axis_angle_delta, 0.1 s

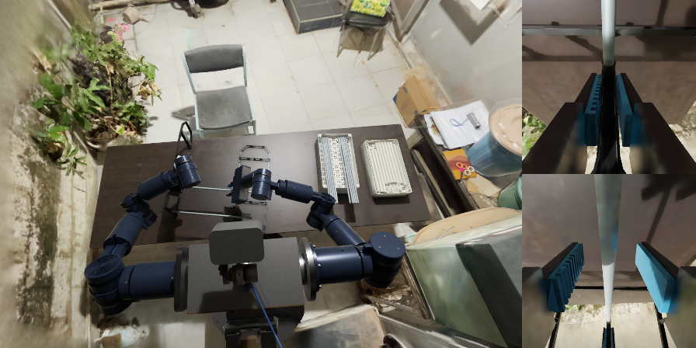R 375 90 137, 9 55 -83, -99 16 0, 39. L 416 341 176, 6 41 -91, -99 16 1, 11. Camera 1 -48 1277, 37 -2 -93, -8 -100 -1

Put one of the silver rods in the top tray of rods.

right position: 0.0 0.0 0.0; rotation: 0.19 -0.27 -0.94 0.4; gripper: 0.0
left position: 0.0 0.0 0.0; gripper: 0.0
